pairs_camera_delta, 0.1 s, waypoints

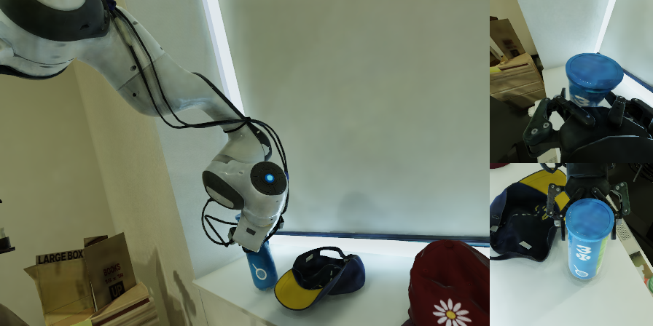R 27 215 796, -6 54 84, 95 -24 22, 88. Camera 344, -25 -97 2

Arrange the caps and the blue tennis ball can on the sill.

position x=+1 y=+0 z=-1 rotation rx=+0.1 ry=+0.3 rz=+0.0 grip=-1
